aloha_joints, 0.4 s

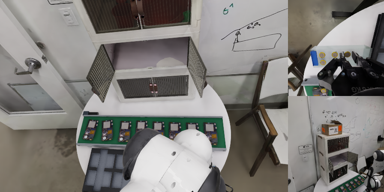R joints -32 54 1 -128 -8 182 -26, 400 -216 54, -1 0 -100, -6 100 0, 30. Camera 166 -185 1166, 50 20 -84, 14 -98 -15
[-0.551, 0.949, 0.018, -2.229, -0.148, 3.170, -0.449, 0.35]

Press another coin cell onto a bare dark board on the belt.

[-0.550, 0.958, 0.017, -2.222, -0.146, 3.176, -0.451, 0.00]
